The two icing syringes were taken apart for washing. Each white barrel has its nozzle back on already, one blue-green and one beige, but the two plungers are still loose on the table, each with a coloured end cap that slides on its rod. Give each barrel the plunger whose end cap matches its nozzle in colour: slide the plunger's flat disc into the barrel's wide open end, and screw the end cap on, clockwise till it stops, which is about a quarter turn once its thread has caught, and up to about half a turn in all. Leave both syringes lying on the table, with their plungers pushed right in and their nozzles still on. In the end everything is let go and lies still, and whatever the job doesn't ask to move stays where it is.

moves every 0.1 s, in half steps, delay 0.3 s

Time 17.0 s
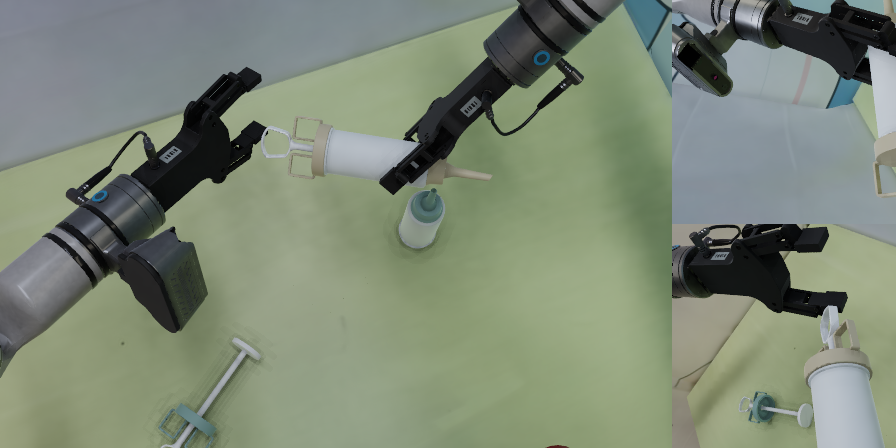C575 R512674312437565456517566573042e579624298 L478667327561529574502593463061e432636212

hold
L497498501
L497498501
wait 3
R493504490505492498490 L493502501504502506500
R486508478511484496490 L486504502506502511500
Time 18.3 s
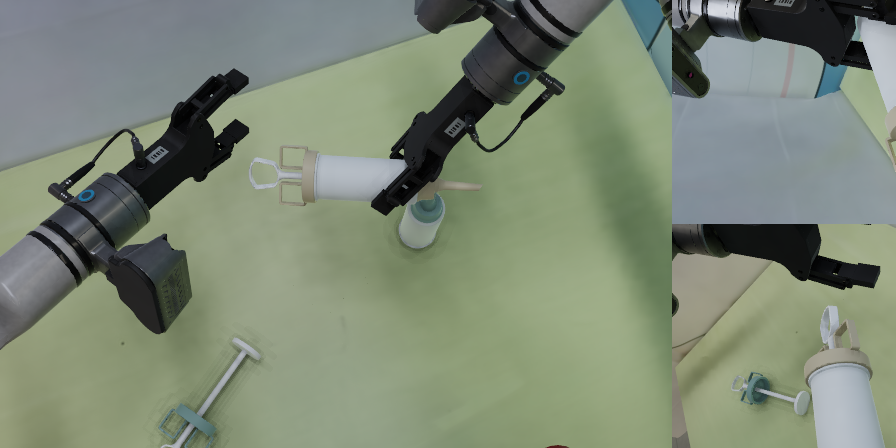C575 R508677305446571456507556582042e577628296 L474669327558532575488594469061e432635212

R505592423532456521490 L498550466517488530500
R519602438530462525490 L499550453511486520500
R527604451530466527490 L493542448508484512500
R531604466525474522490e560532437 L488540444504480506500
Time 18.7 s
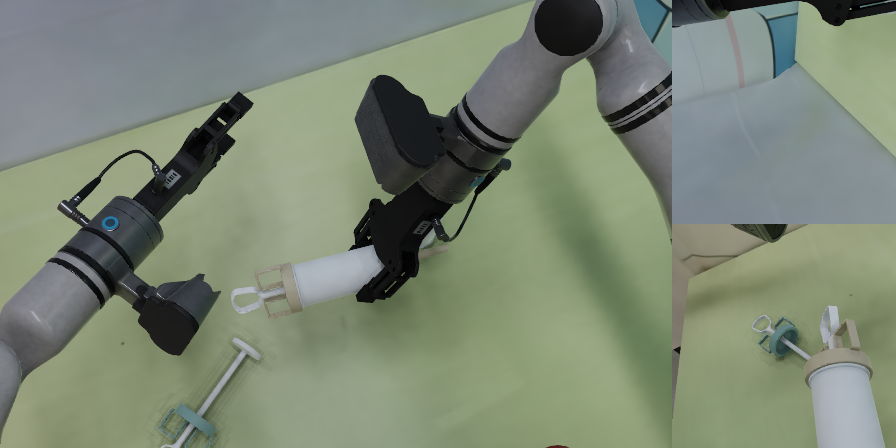C575 R505693287455578457472533590042e576641285 L473676324548536580462591482061e432639205

R527600475521480521490e553518452 L490538440502480501500
R520576494512490512490 L485532442499480497500e528514429
R512554499505498504490 L486530443495480491500
R497528501 L491518458498486495500
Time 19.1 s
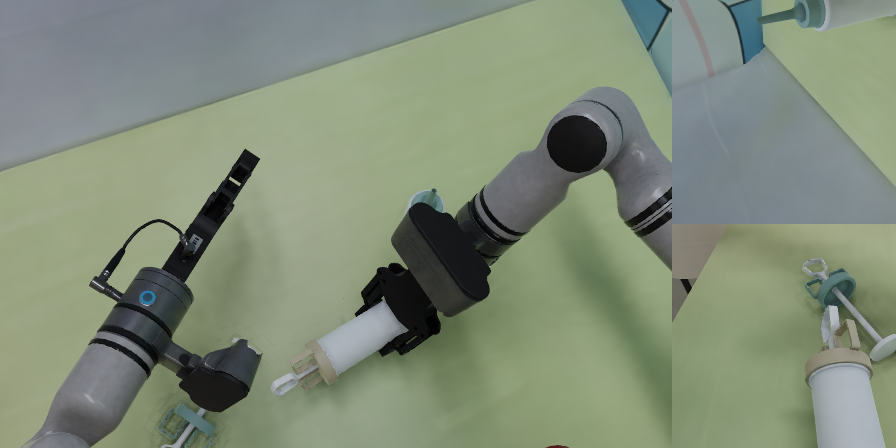C575 R510714278450578462445506583042e586650271 L472685313535535587457588482061e436644190

R498516495 L490514473497490497500
R496506498499500502521e507494508 L496506489
R498504499500500500521e509494509 L500502496
R500502504503500499515
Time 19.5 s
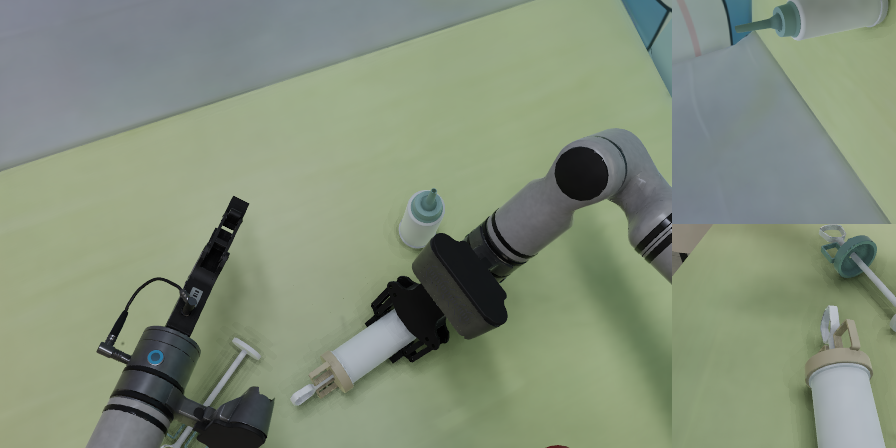C575 R513724277448578464443500582042e589651267 L470690304526536590463589475061e440645179

hold
hold
hold
hold
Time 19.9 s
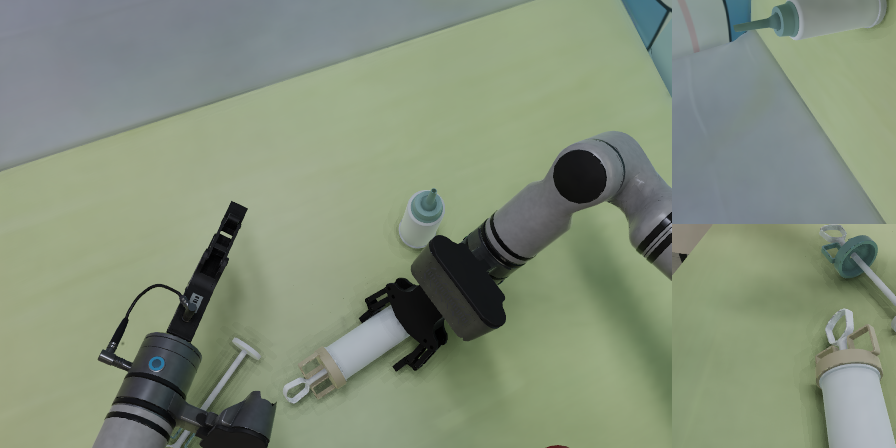C575 R512725277448577463443500582061e590651268 L470690303525536590463589474061e441645177

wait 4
R503488503 L497502492499496497500
R506476505 L497506483498494495500
R515458511505494503500 L490516460493486490500
R519444515514486504500 L485522441490480484500
R516452518532472506500 L483530422483476479500
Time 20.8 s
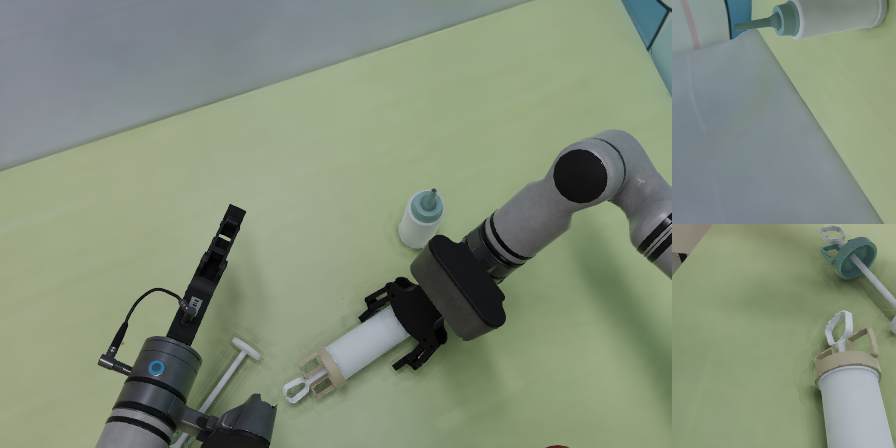C575 R512723277448578464443500582061e590650268 L470690302524536590465590473061e443646175

R510466518549460509500 L477530415480472476500
R507478519559454511500e538488498 L475532410475468473500
R506484525563454511500e544488491 L475530407473466468500
R513486530567458509500 L472530408469466466500
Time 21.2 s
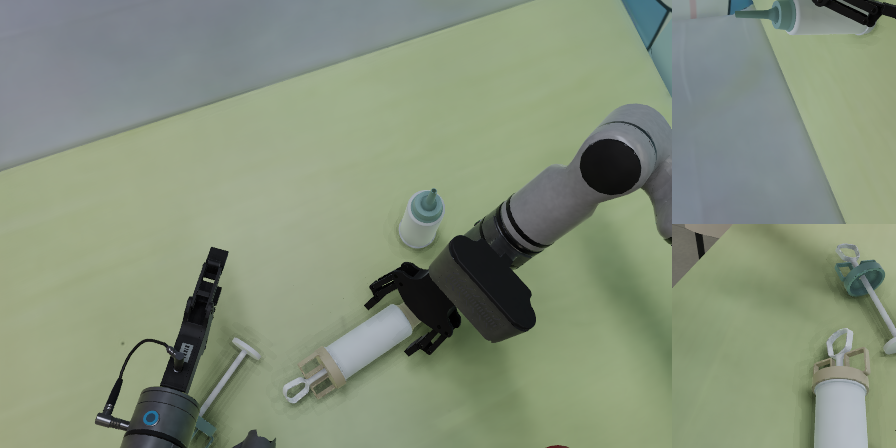C575 R514713280450581470431483570061e595648270 L466694289515541590482590461061e456646163

R514484531568460509500 L470528407467464463500
R521482532569462508500 L474524413467466463500
R526480534570466506500 L477524417464466464500e510494492
R534478536572468500500 L479520426462468463500
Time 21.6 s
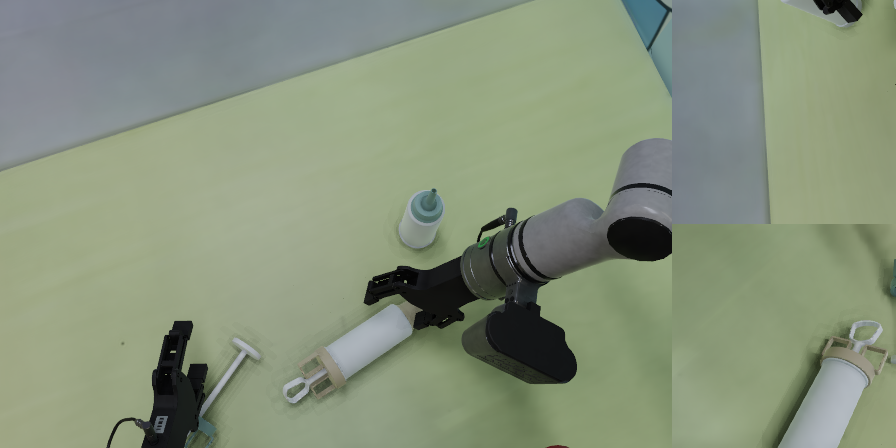C575 R515709285449586493416452526061e604647266 L459700270505557582516580443061e473644153

R542478537572472498500e568466434 L479520431461472465500
R549476538571474493500e564460428 L484516444460472462500
R557476539575472486500 L487514452460474462500
R551482532571474480500 L493510468461476465500
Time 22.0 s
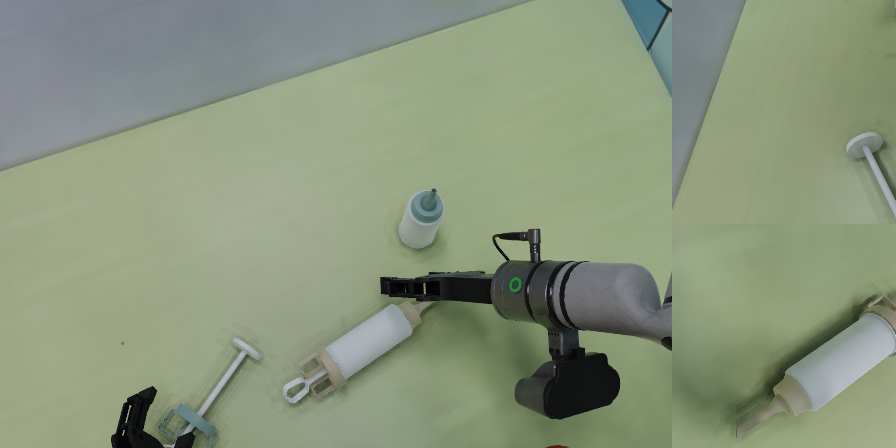C575 R519704292444579524418449476061e615643253 L454704253505576565554553435061e475644153

R549492527565478477500 L494512475463478465500
R530498516545486483500 L496506489474486475500
R516504503528492487500 L498502495483492485500
R504500502513496495500 L500500500492498494500
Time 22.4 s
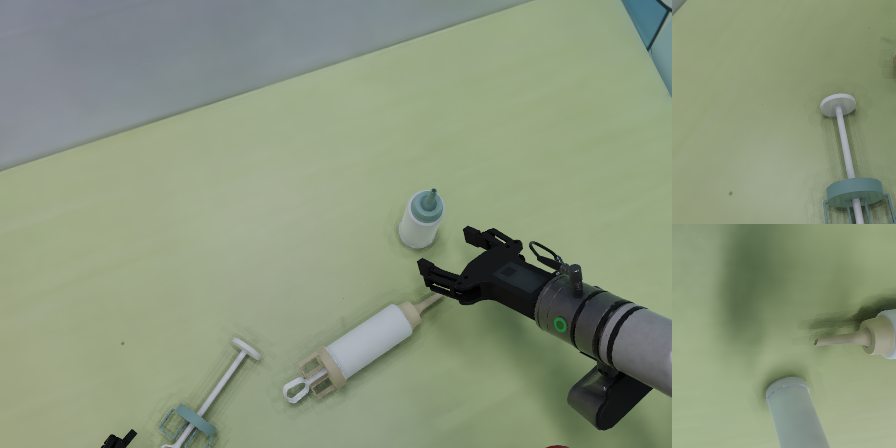C575 R529699300444565552423482439061e624637236 L451707243517589543579514441061e461647161

Re502500501
hold
hold
hold
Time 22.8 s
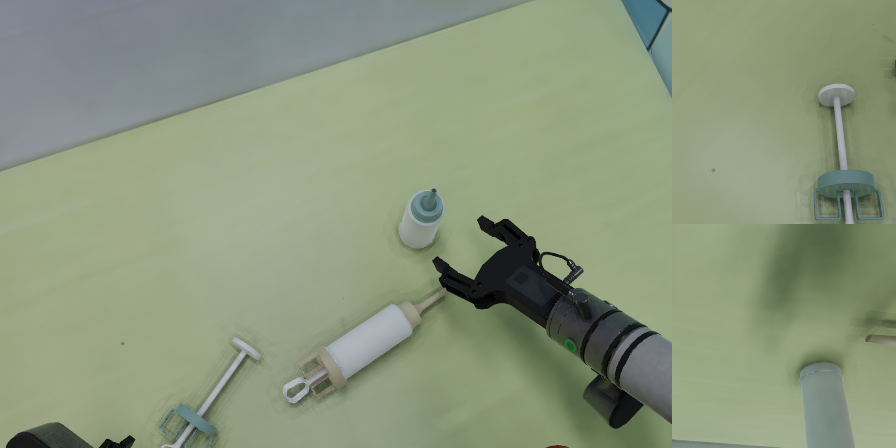C575 R532700301445559560426499433061e622636225 L451708243523591535583500445061e453648168

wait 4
R491510509 L510508511
R484520521 L518518524
R468530536 L532528545
R460536543 L537536559
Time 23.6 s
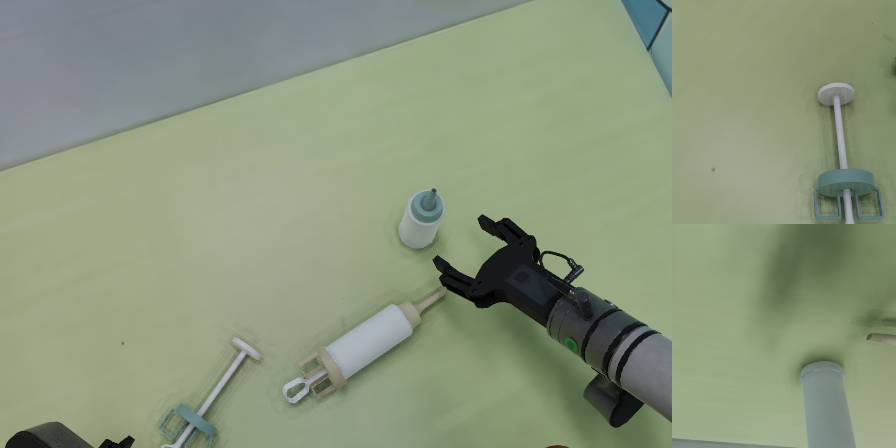C575 R532700301445559560426500433061e622636227 L451708243523591534583500444061e453648169

R460530539 L535538553
R463522532 L527540541503498499500
R472514522 L518538528e502502505
R477508516 L515532520e491498500
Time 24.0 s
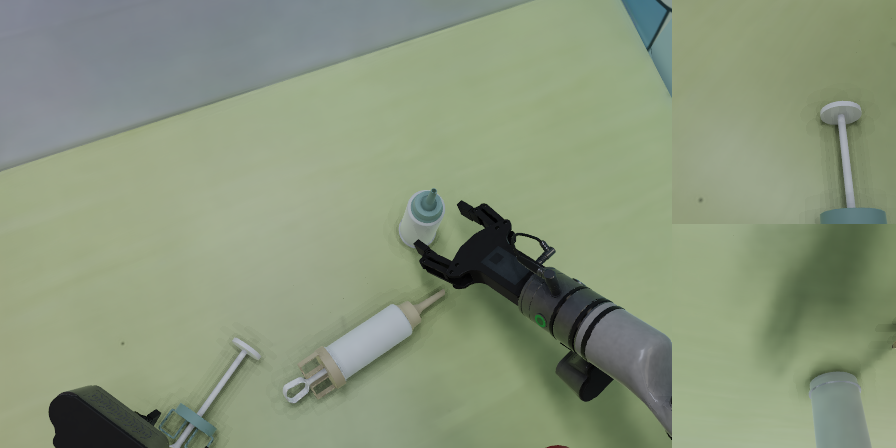C575 R527708308446559560426500433061e618643233 L456715251523591534583500444061e455651174

R484506510 L501522512
R489502506 L501516507
R492500503 L502508505
R495498502 L505502504e495498497
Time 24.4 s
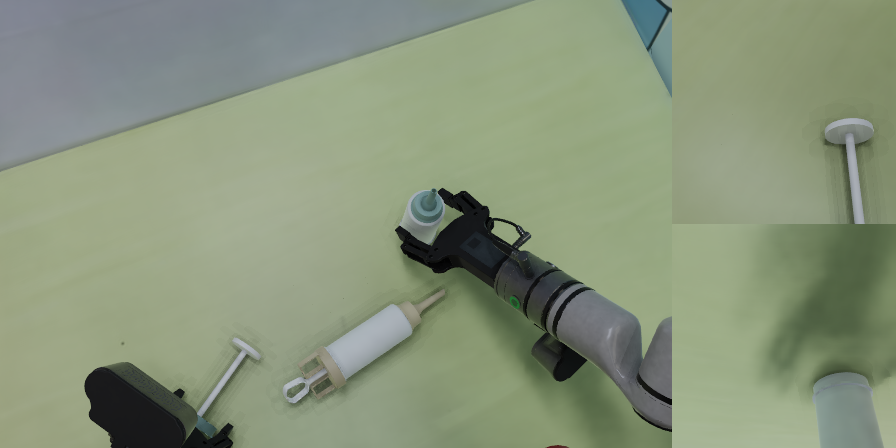C575 R523711313446559560426500433061e613646238 L460722256523591535584499445061e456652176

R496496500 L503500503
R497496501
hold
hold
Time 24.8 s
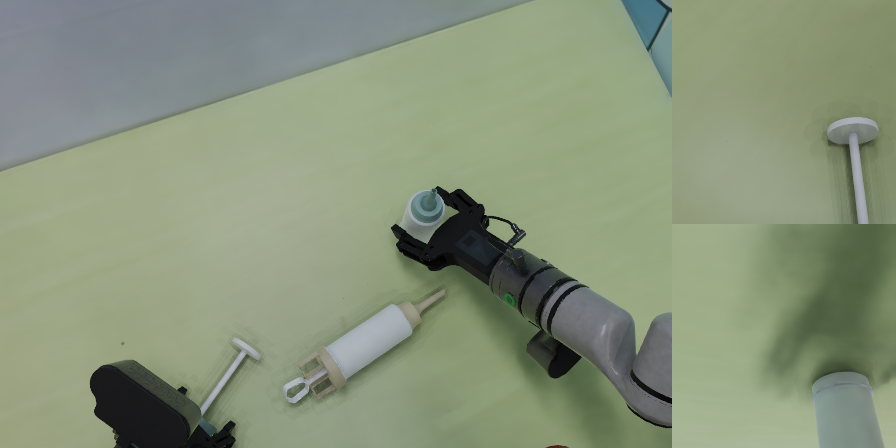C575 R522712313446559560426500433061e612647239 L461724256523591535584499445061e456652177

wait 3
R500500500500500500465 L500500500500500500473
R500500500501500498465 L500500500500500500473
R500500500501500498477 L500500500500500500483
R498500499500500500485 L500500500500500500484
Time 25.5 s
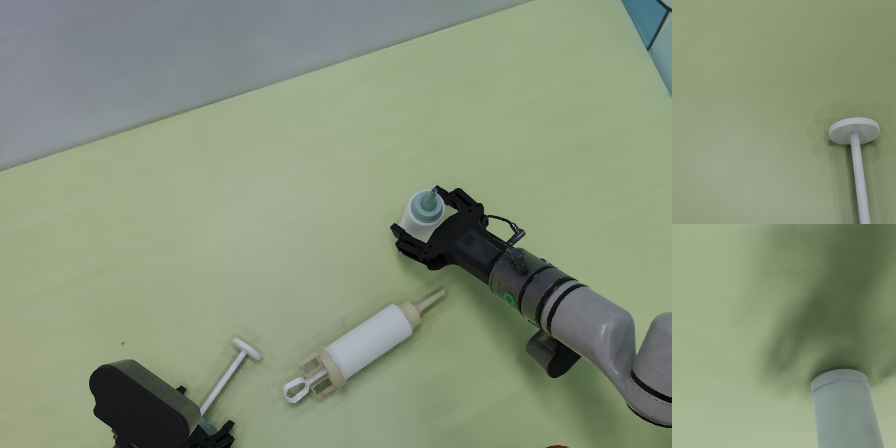C575 R522712313445559560426499433055e612647239 L460724256523591535584500445057e455652177

R498500499500500500485 L500500500500500500484
R498500499500500500485 L500500500500500500484
R496488498499504506490 L500488504500502500490
R492474498496506514490 L499476506
R479458497488512536490 L501452522502510501490
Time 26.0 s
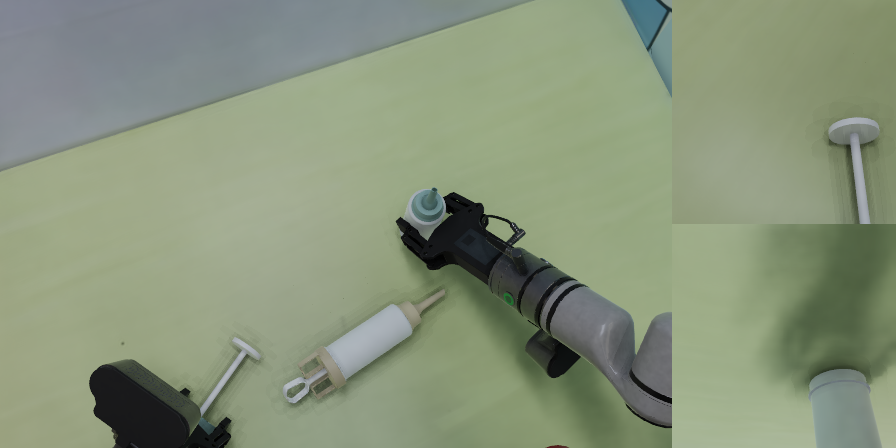C575 R522711313446559560426500433042e612647238 L460724256523591535584500445051e455652177

R471450496482518553490 L503438532499516502490
R468460492475518563490 L503432552502522501490
R465466490470516570490 L502436558500526500490e434472582
R469466490464510569490 L501440564501528498490e436462592
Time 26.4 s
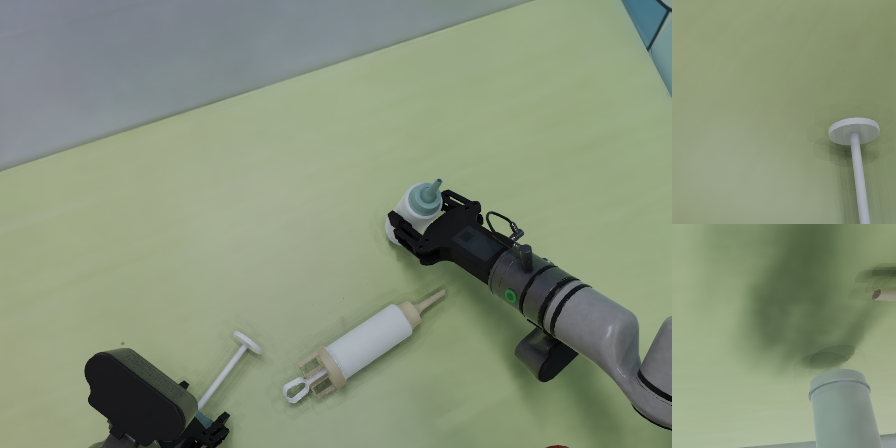C575 R518705313439551560423481438042e612647235 L461717259525591534581499442051e451651181

R469460490461506570490 L501440569501530498490
R477454494459502565490e502504525 L503442565501532494490
R477452492456500563490e500504524 L508440565502534490490
R474454486456498557490 L513444554503530488490
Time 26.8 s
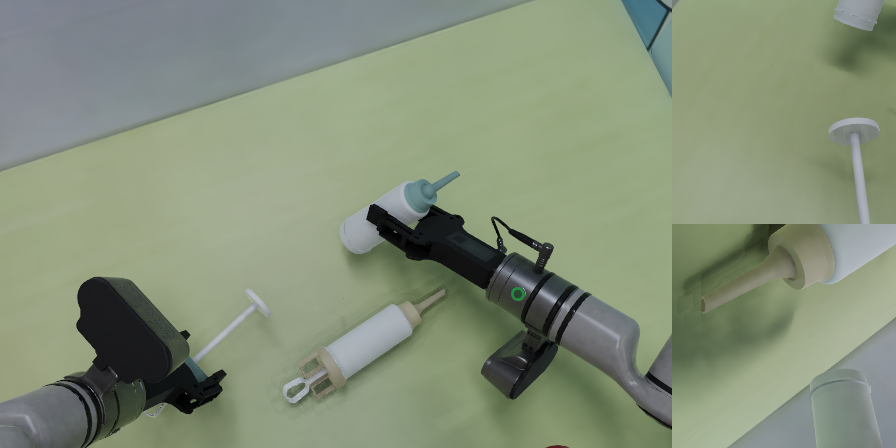C575 R511698310424531557441432457042e610647231 L462705271532590529569499427051e439645198

R475458487452498553490 L520448547504528486490
R480470491465498537490 L520466529501520487490
R487486494479498521490 L518478519502512490490
R493496497491500511490 L511490505500506496490
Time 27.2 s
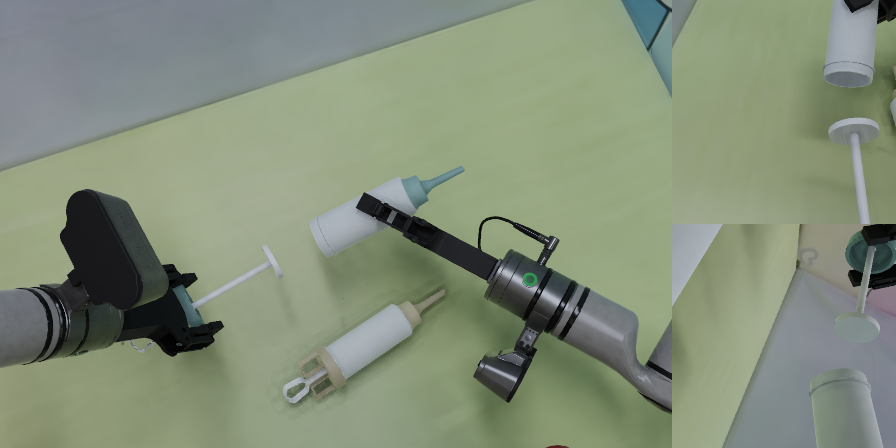C575 R506688308414512550479403488042e610648237 L464694283545587521550495413051e433636215

R498496499e494504495 L504496502
hold
hold
hold
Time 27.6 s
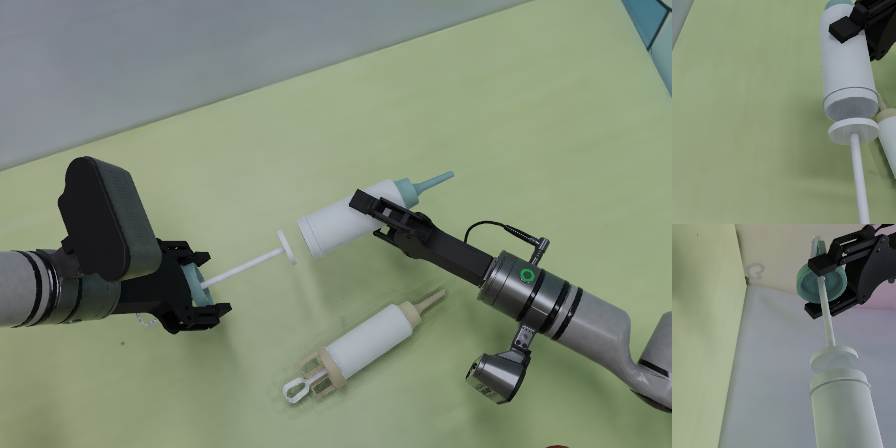C575 R503686307413506548494400502042e610649240 L467690287551584518542494410051e433632221

hold
L501500498
L503500499
R498500499 L508500502501500498490
R496500498 L512500503
R495500497 L517500506
R491502496 L520500509
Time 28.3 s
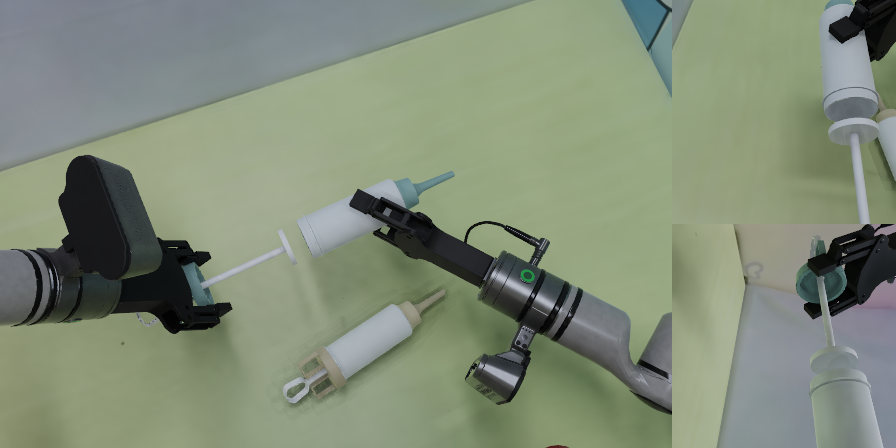C575 R504685307413506549494400502042e609649239 L467690287551584518542494410051e434632222

R485504493 L529500513
R481504489 L538498518
R477504487 L547498522
R472502485 L555496525
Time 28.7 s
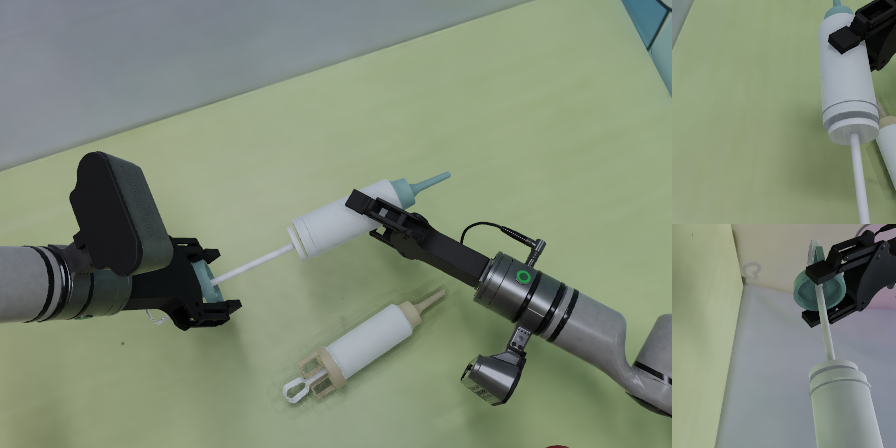C575 R502685306413505549495400502042e608649239 L470690288551584518543493410051e435632223

R474502486 L551494523
R477502487 L545494521
R483502490 L535496516
R486504492 L528496511
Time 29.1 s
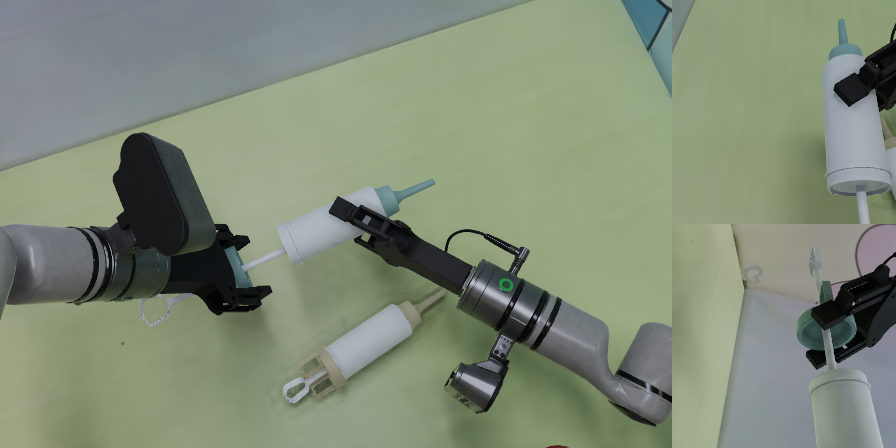C575 R498686305413506549494400502042e606651237 L478690292551584518543493410051e438633226

R490504493497498497490 L519498507503500499490
R492504494 L516498508504500500490
R496500494484500492490 L514496504518500504490
R498498495471504487490 L509496500528502511490
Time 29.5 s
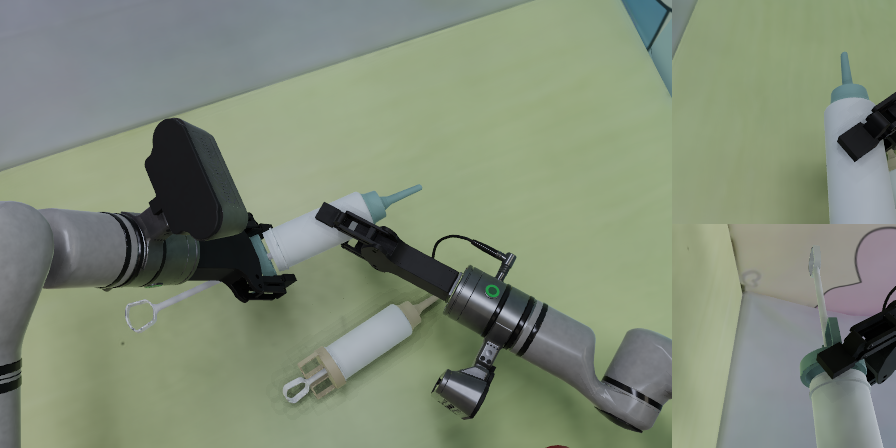C575 R495686303413506549494400502042e604651236 L483689294551584518543494410051e440633228

R501500489464504483490 L510496498535502514490
R501500489458504481490 L510494498541500517490
R501498489456502480490 L510494498542500515490
R500496491456502480490 L509492500542500515490e513540409
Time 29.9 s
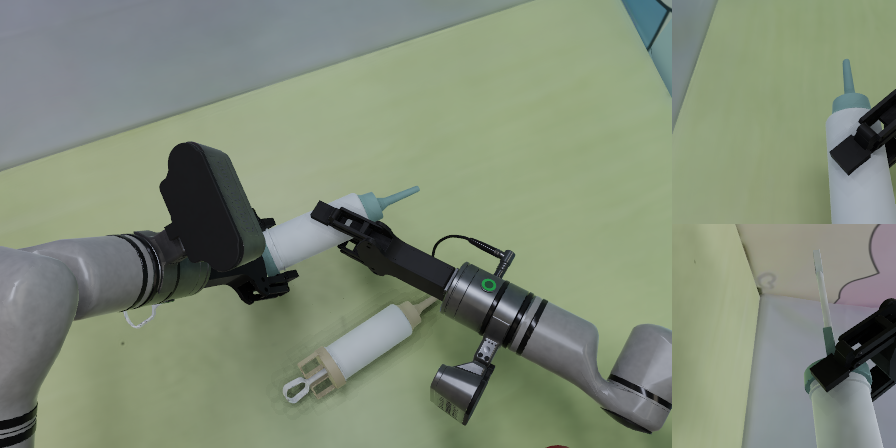C575 R495686303415520549488402518042e607650237 L483688296545584531542511410051e441638221

R498496490456502480490 L507492499543500516490e518534403
R496494489456502482490 L503490497543500516490
R496494489456502482490 L503490499542500513490
R497494492456502480490e457480623 L500490500542498513490
